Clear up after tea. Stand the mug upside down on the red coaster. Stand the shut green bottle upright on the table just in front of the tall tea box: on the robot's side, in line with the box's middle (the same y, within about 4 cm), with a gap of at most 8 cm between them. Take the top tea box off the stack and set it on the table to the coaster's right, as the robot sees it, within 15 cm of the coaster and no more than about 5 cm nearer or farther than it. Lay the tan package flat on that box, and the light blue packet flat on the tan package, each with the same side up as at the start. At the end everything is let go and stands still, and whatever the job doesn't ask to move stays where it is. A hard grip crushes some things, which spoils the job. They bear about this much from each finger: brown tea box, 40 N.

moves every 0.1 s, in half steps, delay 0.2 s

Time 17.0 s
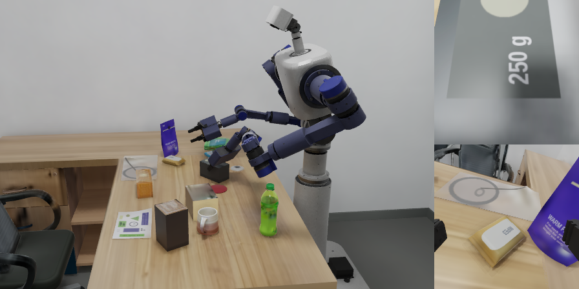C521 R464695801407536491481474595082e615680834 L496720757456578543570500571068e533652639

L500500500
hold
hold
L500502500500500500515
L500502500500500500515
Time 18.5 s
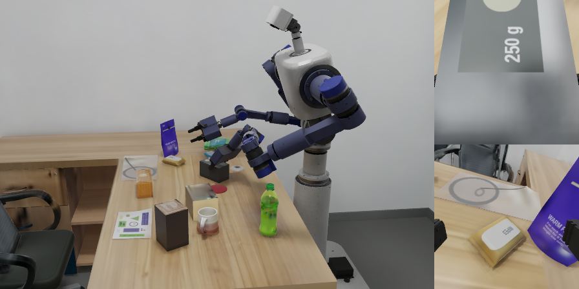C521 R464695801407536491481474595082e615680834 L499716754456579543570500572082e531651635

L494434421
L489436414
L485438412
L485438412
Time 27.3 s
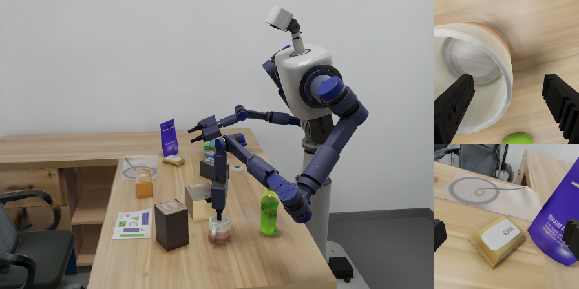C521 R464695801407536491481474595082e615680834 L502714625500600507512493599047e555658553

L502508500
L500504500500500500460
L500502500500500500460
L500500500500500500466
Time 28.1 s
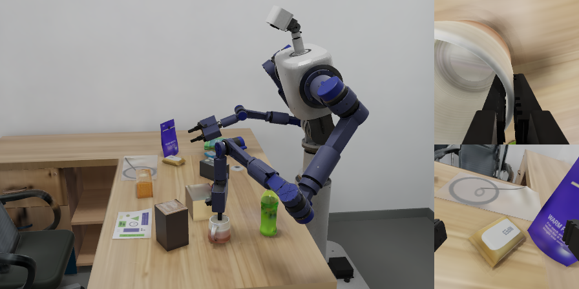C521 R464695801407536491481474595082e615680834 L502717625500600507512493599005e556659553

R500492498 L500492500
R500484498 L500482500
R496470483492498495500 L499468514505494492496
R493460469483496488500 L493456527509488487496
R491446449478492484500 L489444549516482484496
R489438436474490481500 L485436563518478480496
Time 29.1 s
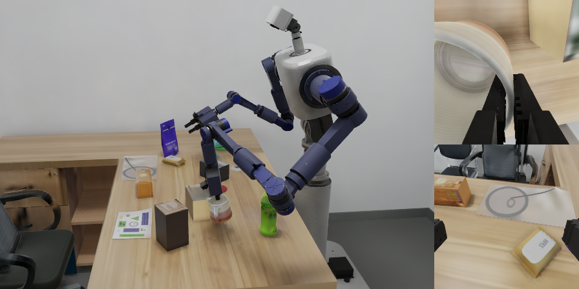C521 R462678785416549475472502596082e593686833 L499700640517596524490478597005e544657563

R484434422470490481500 L483434581518478478496
R486434422470490481500 L484434579520478478496
R486434420472490479500 L484436579520478478496
R484434420472490479500 L483436581518478478496
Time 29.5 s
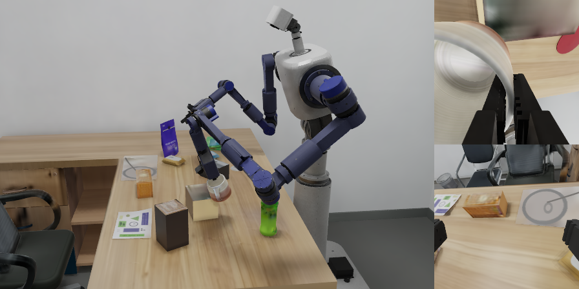C521 R459665769426553458468528591082e568689823 L496686656527588540469469590005e536655573

R491460455483494490500 L491462547509488487496
R497486488 L497488514
hold
hold
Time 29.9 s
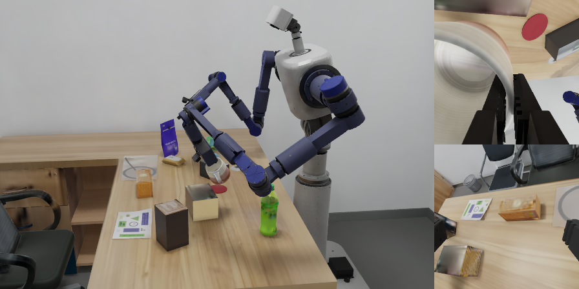C521 R457654756435553446468545583082e551687813 L493677668532580551455465582005e531654580

L505500509504496496496e508508499
L517504530517486488496e526528497
L529506553531472475496e551552495
L533500568540460462496e573570496
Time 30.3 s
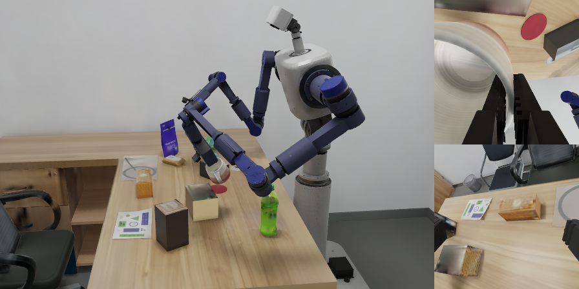C521 R457654756435553446468545583082e551687813 L494677670532577555452464580005e533656580

L531490572549450451496e595580496
L520480560554444441496e615584494
L502476536555438433496e629578496
L485478510552436429496e637568496
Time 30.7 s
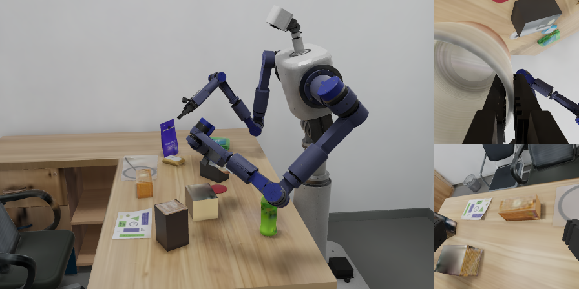C521 R457654756435553446468545583082e551687813 L499675683528545585419463546005e549669579

L472486483548440431496e637554498
L466496460543446434496e629540500
L467508448536454441496e613526500
L475514451527464457496e589516499
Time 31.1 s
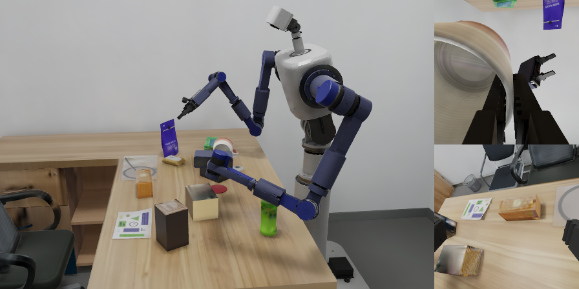C521 R457654756435553446468545583082e551687813 L495670684496503600400503496005e576682578

L485512468517478476496e554508500
L495506487507492491496e522502498
hold
hold
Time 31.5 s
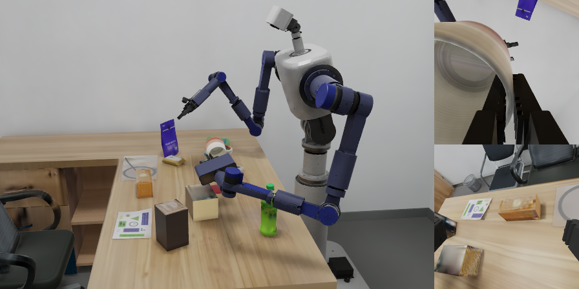C521 R457654756435553446468545583082e552687813 L490673676474490596407531478005e592686578

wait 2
R514516477494496495500e513504491
R555552421480486482500e557516470
R610586357461474466500e613526444
R660590314445468454500e657522424
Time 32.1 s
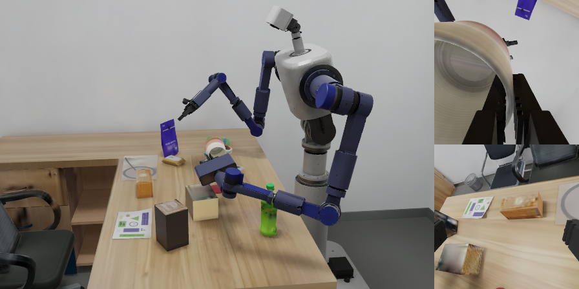C521 R460657752438553442467549581082e556688811 L490673675473490596408531478005e592686578

R688564301431472444500e684504413
R687526315428480440500e686482411
R661490348431490444500e667464419
R618472392445496454500e631458437
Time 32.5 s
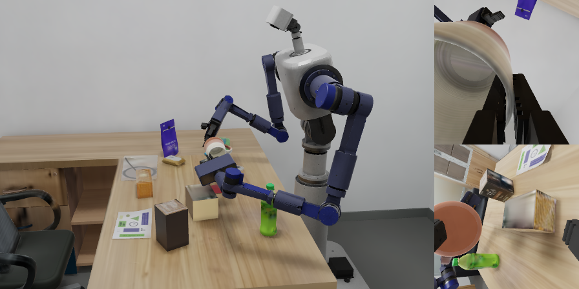C521 R493672715469538413477586545082e586690797 L490673675473490596408531478005e592686578

R569476439467500470500e579468460
R525488476487502489500e530486485
R505498494
hold
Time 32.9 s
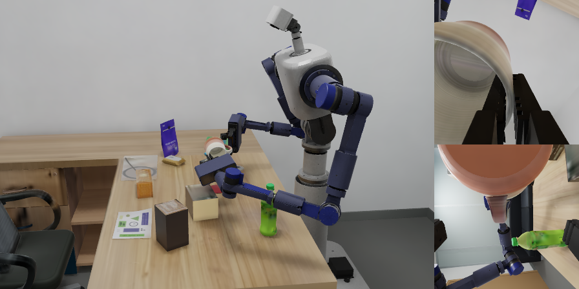C521 R514668695479514403502599514082e610684785 L490673675473490596408531478005e592686578

hold
hold
R499500492502500502460
R500498484502500502460
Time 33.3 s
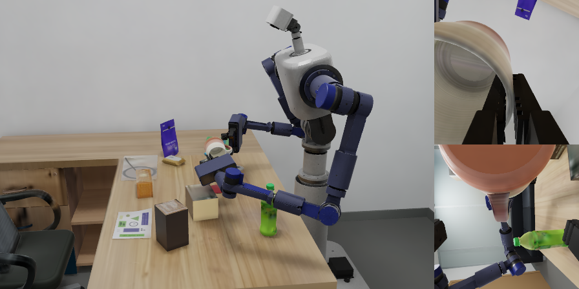C521 R514668695478513403503599513082e611684785 L490673675473490596408531478005e592686578

R500496484500500502472
R497498486500502502489
R496500485500502500495
R497500486
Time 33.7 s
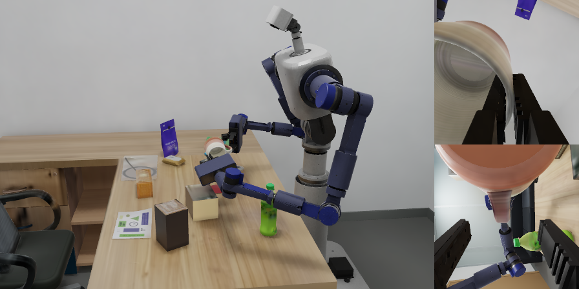C521 R514668692478514403502599513046e611683784 L490673675473490596408531478005e592686578

R499500490
R499500490
R497500490
R497500490
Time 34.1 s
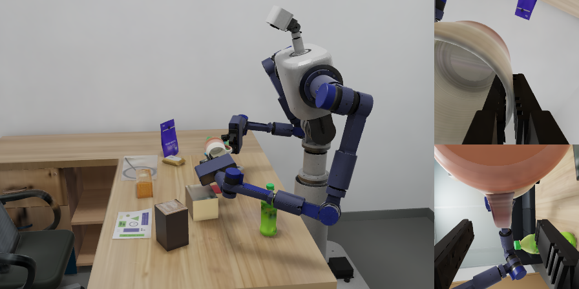C521 R514668690478514403502599513043e611683782 L490673675473490596408531478005e592686578

R497500492
R497502492
R499502494
R499500494
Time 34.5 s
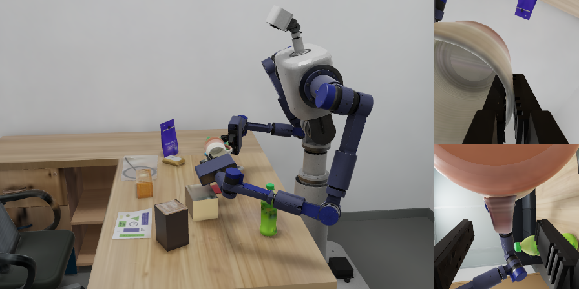C521 R513668688478514403503599513043e610683781 L490673675473490596408531478005e592686578

R499500494
R499500494
R499500494
R497500494
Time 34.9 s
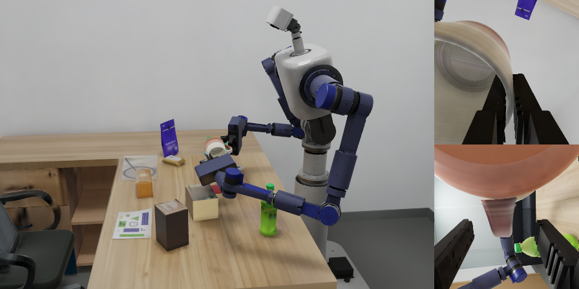C521 R513668686478514403503599513043e610682780 L490673675473490596408531478005e592686578

R497502492
R499502492
R499500494
R498500496
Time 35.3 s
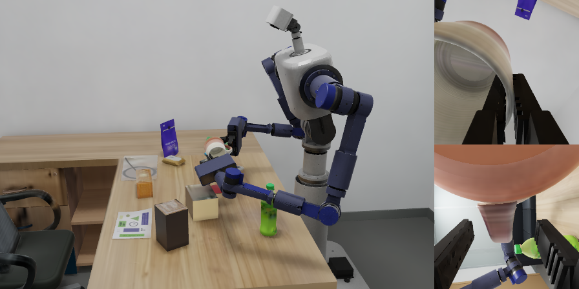C521 R512669685478514403502599513043e609682779 L490673675473490596408531478005e592686578

R498500496
R500500496500500502460
R500500498500500502460
R500500500500500500470
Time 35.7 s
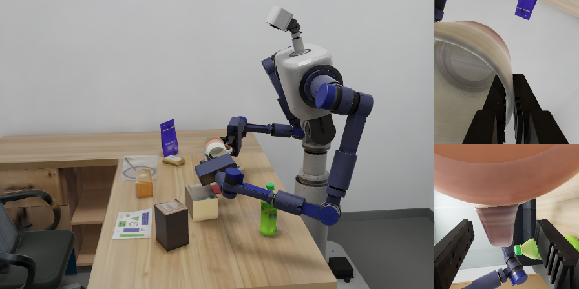C521 R512669684478514403502599513036e609682778 L490673675473490596408531478005e592686578

R500500500500500500485
R500500500500500500486
R500500500500500500486
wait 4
L500500500500500500526
L500500500500500500526
L500502500500500500517
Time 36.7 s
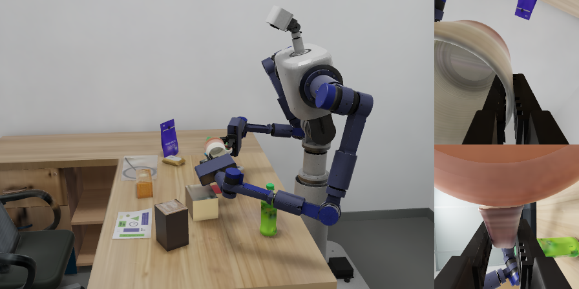C521 R512669684477513404502599513015e609682778 L490673675473490596408531478009e592686578

hold
hold
hold
hold
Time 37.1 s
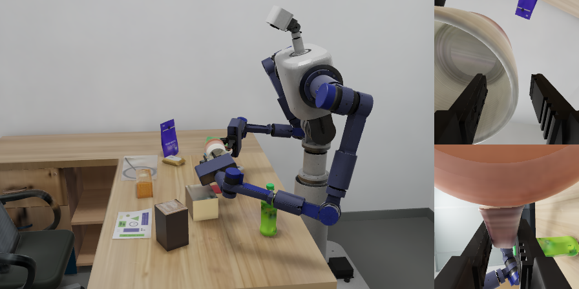C521 R512670684478514404502599514015e609682778 L490672675473490596408532478030e592686578

L503500490
L506502481
L507504475
L507504473
L507502475
L506502477
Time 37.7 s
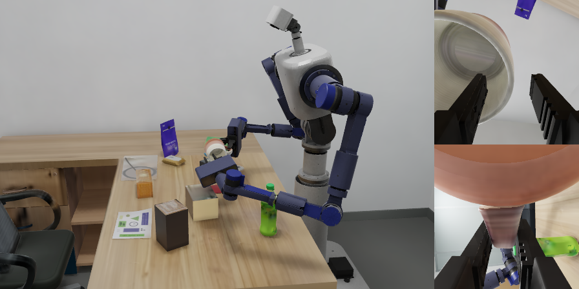C521 R512670684478514404502599514015e609682778 L491673671473490596408532478030e594685576

L506504479
L507468469500500500540
L508434459500500500540
L505456472498500502539
